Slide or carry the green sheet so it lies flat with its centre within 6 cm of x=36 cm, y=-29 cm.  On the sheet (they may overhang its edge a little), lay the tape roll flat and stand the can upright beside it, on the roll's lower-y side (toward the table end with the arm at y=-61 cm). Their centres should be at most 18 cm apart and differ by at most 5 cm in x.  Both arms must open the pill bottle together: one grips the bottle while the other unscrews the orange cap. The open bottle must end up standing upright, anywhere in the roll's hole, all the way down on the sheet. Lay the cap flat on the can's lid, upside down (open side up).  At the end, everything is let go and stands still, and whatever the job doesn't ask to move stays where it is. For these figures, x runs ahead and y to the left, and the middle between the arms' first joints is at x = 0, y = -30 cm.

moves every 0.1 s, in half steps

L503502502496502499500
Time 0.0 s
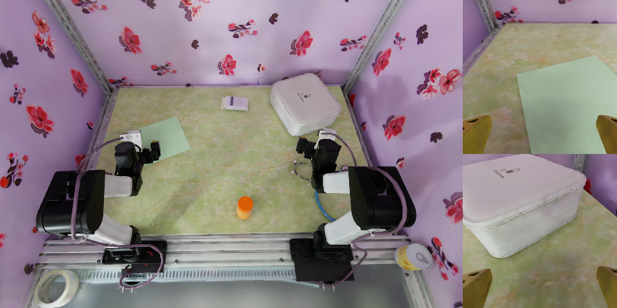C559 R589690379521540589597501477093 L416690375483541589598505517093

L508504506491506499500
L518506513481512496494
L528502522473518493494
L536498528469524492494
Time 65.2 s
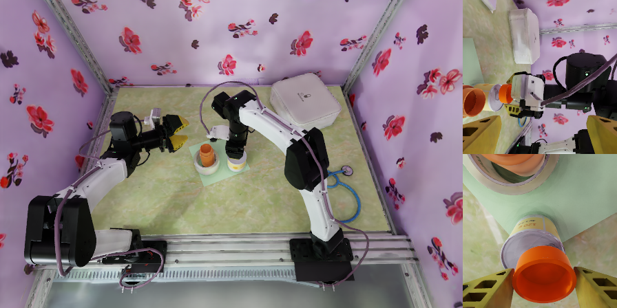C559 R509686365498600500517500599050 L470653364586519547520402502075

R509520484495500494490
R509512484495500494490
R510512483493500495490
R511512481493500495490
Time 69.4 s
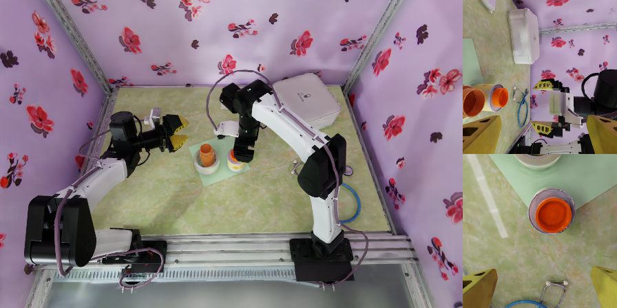C559 R517670357499600500517500599083 L470653364586519547520402501075

R518502496
R517502497
R516498499
R512494501
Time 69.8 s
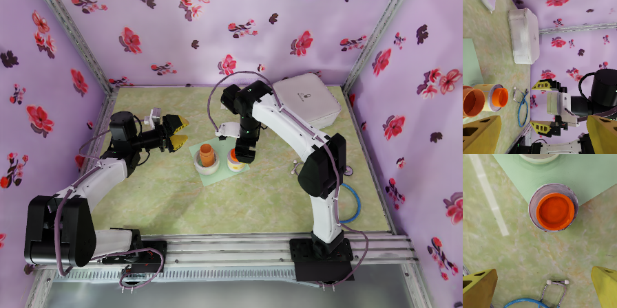C559 R518671356500600498517502599083 L470653364586519547520402501075

R508494499
R504494498
R502496497
hold
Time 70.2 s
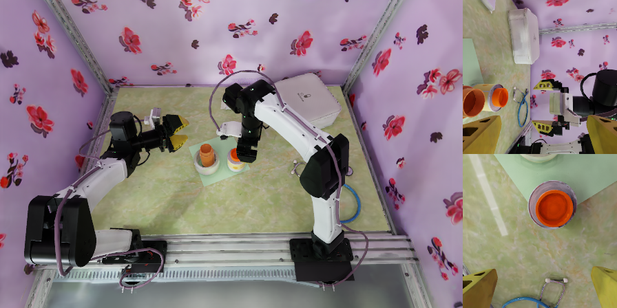C559 R519670356500600499516501599083 L470653364586519547520402501075

hold
hold
hold
hold
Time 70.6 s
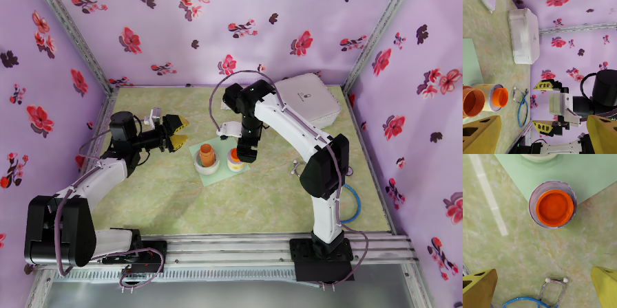C559 R519670356500600499516501599083 L470653364586519547520402501075

hold
hold
hold
hold
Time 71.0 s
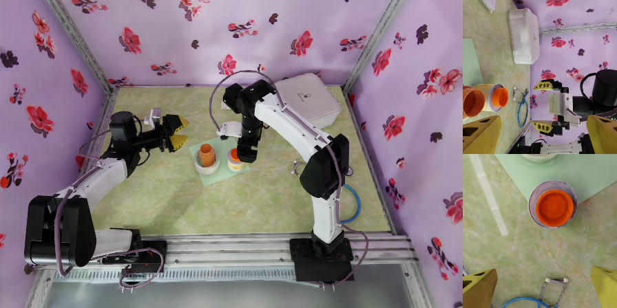C559 R519670356500600499516501599083 L470653364586519547520402501075

hold
hold
hold
hold
